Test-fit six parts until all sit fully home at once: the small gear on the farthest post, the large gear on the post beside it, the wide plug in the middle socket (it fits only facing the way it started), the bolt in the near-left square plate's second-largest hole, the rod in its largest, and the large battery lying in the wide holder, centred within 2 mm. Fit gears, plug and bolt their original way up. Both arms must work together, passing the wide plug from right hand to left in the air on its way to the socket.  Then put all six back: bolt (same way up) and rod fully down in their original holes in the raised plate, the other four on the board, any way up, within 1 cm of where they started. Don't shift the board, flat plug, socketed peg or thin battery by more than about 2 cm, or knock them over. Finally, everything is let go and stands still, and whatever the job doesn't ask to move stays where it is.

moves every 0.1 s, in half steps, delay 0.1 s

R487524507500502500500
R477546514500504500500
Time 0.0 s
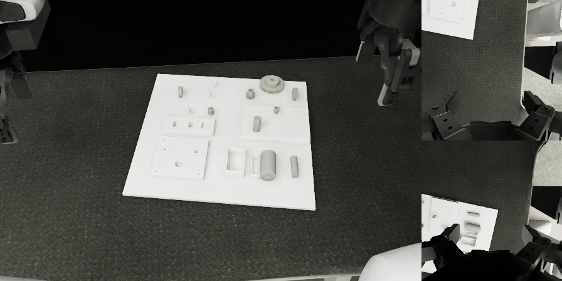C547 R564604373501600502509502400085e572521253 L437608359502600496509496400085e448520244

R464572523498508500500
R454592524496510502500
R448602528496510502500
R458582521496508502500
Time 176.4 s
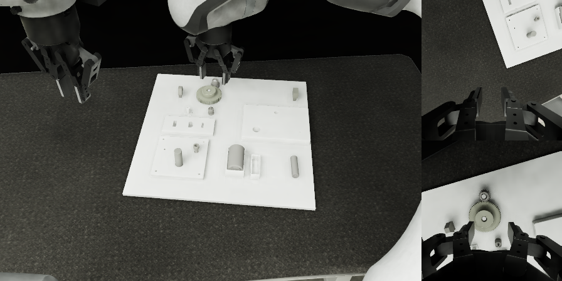C547 R505662448499600501593501462047e554545353 L449617384500600500590500456027e450513272

R491530507494508498500
R491530507496508498500
R489528507496508498500
R489526507496508498500
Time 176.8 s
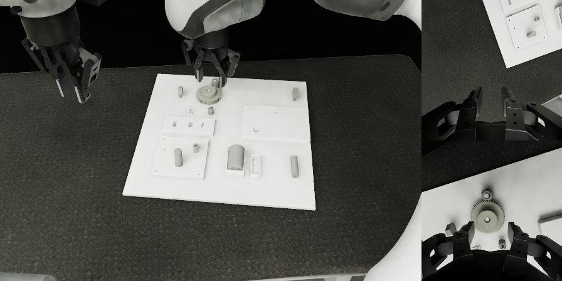C547 R504665448499600501592501460047e553547354 L449617384500600500590500456027e450513272

R493520509496506498500
R497516510498506498500
R499514508498506498500
R501512508498506498500
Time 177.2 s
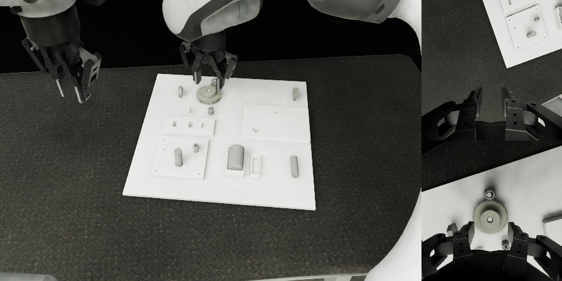C547 R503666448499600500592501460047e552548354 L449617384500600500590500456027e450513272

R499512508498504498500
R500512506
R502508504
R502504502
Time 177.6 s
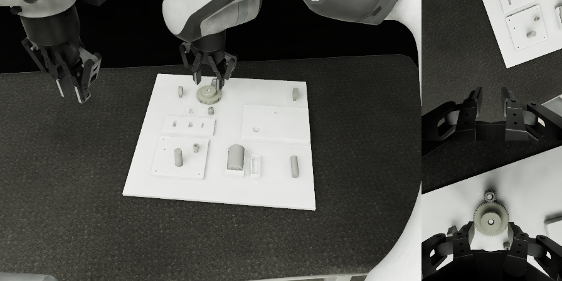C547 R502667449499600500591500458047e552549355 L449617384500600500590500456027e450513272

hold
hold
hold
hold
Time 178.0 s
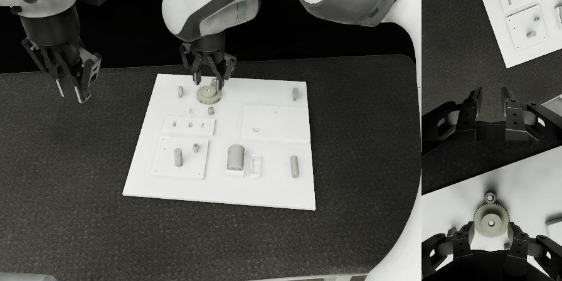C547 R502668449500600499591500458047e552550356 L449617384500600500590500456027e450513272

hold
hold
hold
hold
hold
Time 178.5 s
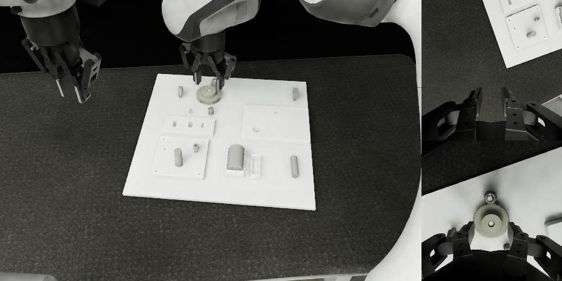C547 R503667449500600500591500458047e552550356 L449617384500600500590500456027e450513272

hold
R500506498
R500512498
R500518498
R500518498
R500520498
R498520500
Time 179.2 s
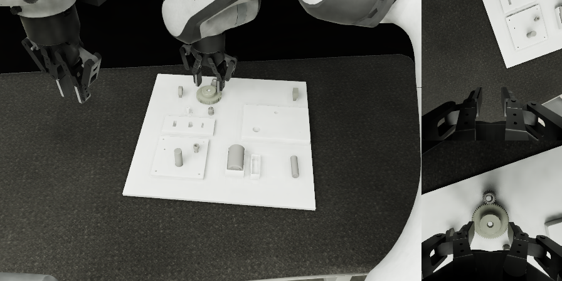C547 R503669449501600499591499458047e552551356 L449617384500600500590500456027e450513272

R498520502
R498522504
R498518506
R497514508
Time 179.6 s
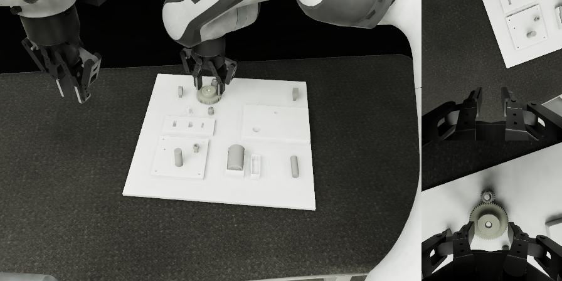C547 R503671448501600498591498458047e552552356 L449617384500600500590500456027e450513272

R495510508
R495506510
R495506508
R496504506
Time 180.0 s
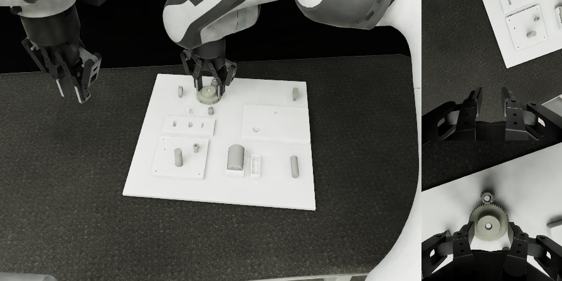C547 R503672448501600499591499458047e551552357 L449617384500600500590500456027e450513272

R498504504
hold
hold
hold
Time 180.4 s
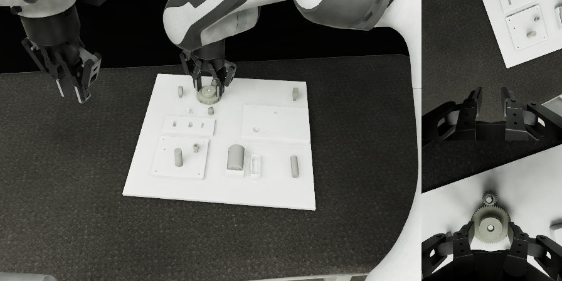C547 R503672449500600500591500458047e551552357 L449617384500600500590500456027e450513272

R500498500500502500460
R500498500500502500460
R500498500500500500460
R500498500500500500466
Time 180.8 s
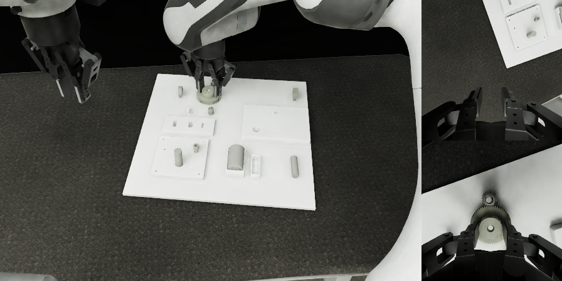C547 R502672449500600500591500458031e551552357 L449617384500600500590500456027e450513272

R500498498498500500469
R500498498498500500469
R500498498498500500469
R500498498
R500498498
R500500498
R500500498
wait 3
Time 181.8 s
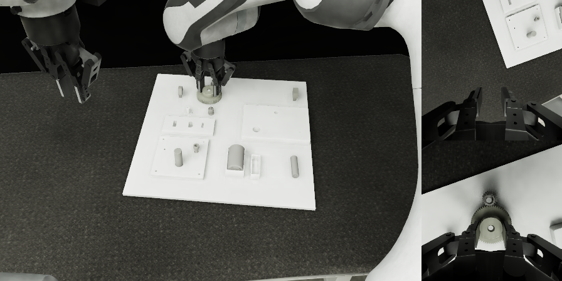C547 R503672449500600500591500457031e551552357 L449617384500600500590500456027e450513272

hold
hold
hold
R500492498
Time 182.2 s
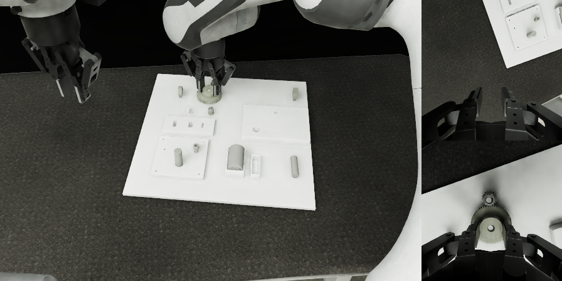C547 R503672449501600499590499457031e551553357 L449617384500600500590500456027e450513272

R500482498
R500472498
R500464498
R500456496
R500448496
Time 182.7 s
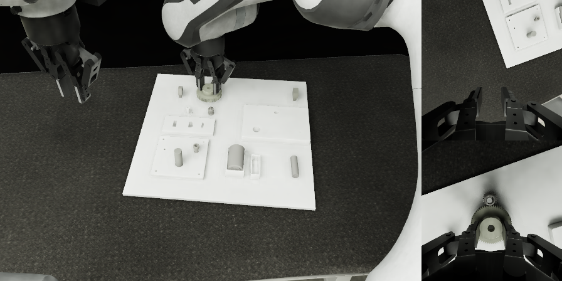C547 R503670449501600499590499457031e551552357 L449617384500600500590500456027e450513272

R500442496
R500438496
R528450500
R554464502
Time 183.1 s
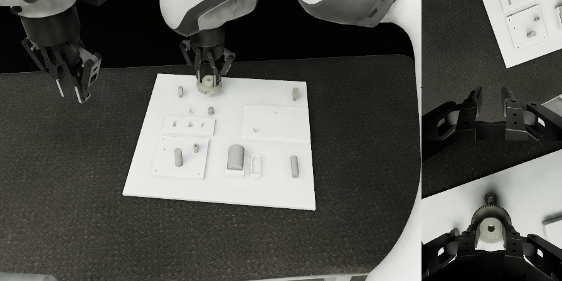C547 R503664450502600499590498457031e552550355 L449617384500600500590500456027e450513272

R580478506
R598486508
R604490506
R579488496
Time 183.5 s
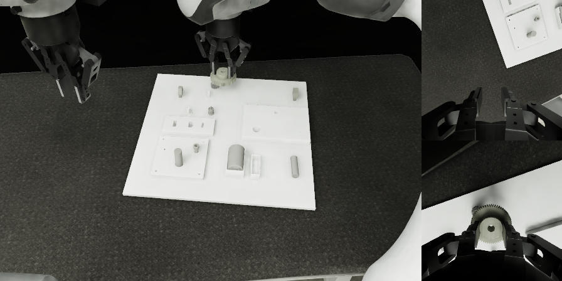C547 R513662454502600499590498457031e556549355 L449617384500600500590500456027e450513272

R575486496
R575484496
R584484499
R571486496
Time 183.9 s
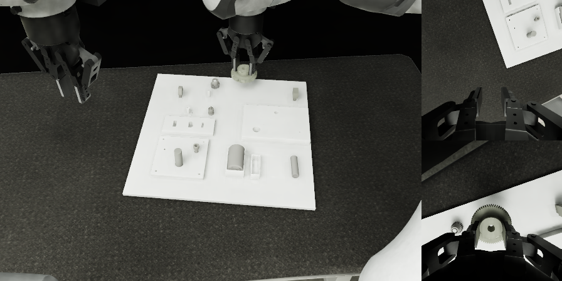C547 R525662457501600499590498457031e560548356 L449617384500600500590500456027e450513272

R575496496
R571504496
R567508495
R553508494
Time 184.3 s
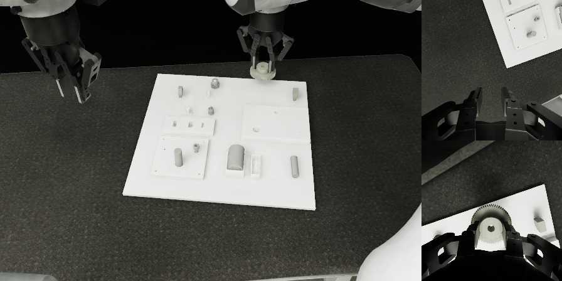C547 R537662459502600498590498457031e564548356 L449617384500600500590500456027e450513272

R531518494
R513528493
R500534494504498504490
R496534496506498504490
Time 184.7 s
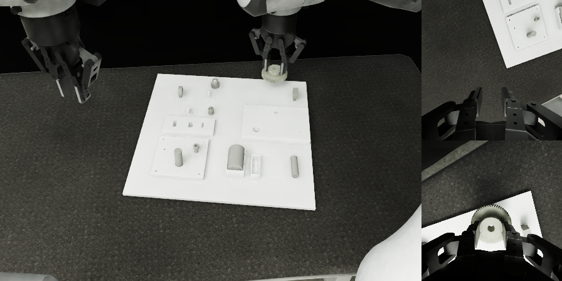C547 R543664459502600497590497457031e566548357 L449617384500600500590500456027e450513272

R498530498506498504490
R500524498506498502490
R500520500506498502490
R500516500506498502490
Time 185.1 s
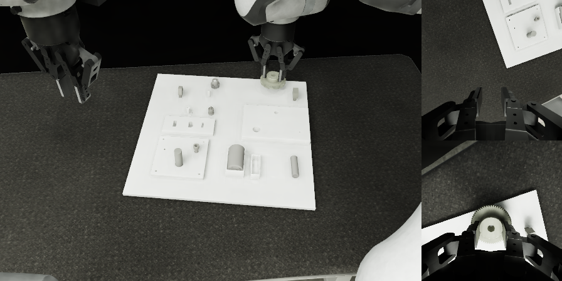C547 R542669458501600497590497457031e566550358 L449617384500600500590500456027e450513272

R500516500506498502490
R500518500506498502490
R502514500506498502490
R502510500506498502490
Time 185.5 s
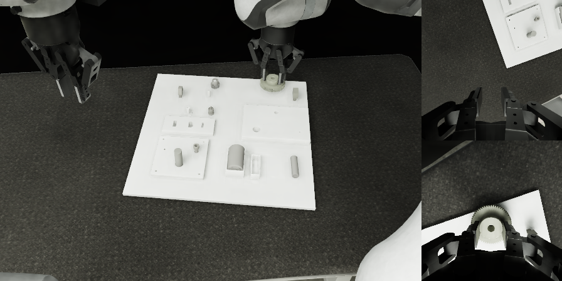C547 R542671458501600497590498456031e567551358 L449617384500600500590500456027e450513272

R502506502506496500490
R500502502506496500490
R500502502506496500490
hold
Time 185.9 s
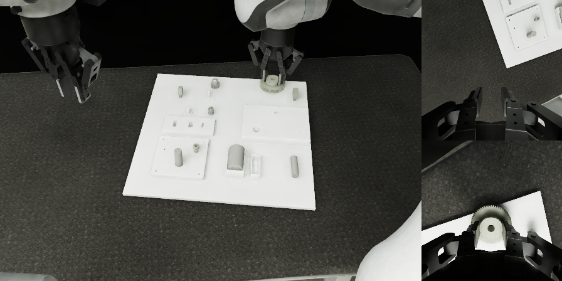C547 R542672458501600498590498457031e566552359 L449617384500600500590500456027e450513272

R502500496
R502498494
R502496494
R502494494
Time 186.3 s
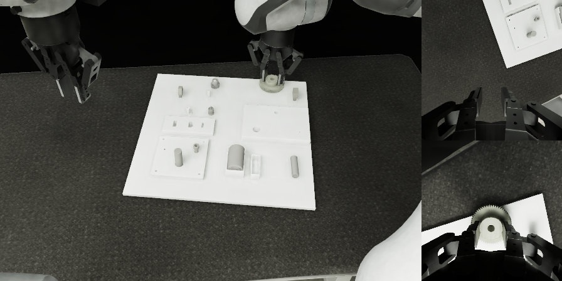C547 R542672459500600500591499458031e566551359 L449617384500600500590500456027e450513272

R502494494498500500516
R502494494498500500516
R500494496500502500516
R500494496500502500509
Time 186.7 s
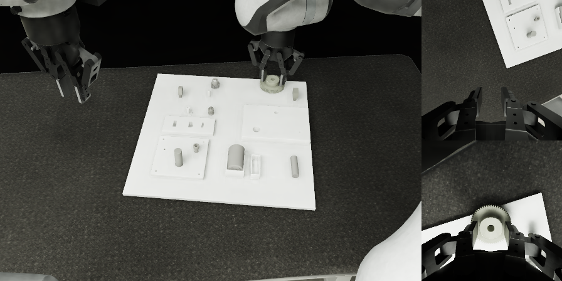C547 R542672458501600499591499458042e566551358 L449617384500600500590500456027e450513272

R500492498
R498492500
R498494500
hold
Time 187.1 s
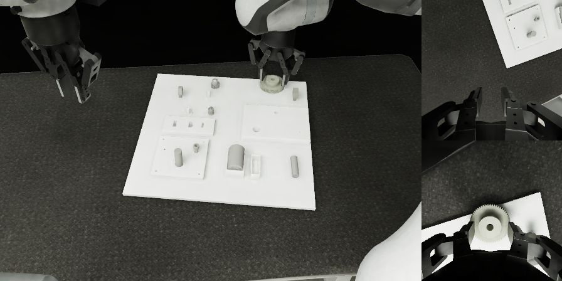C547 R542672458501600500591499458047e566550358 L449617384500600500590500456027e450513272

hold
hold
hold
R498492500
R498484502
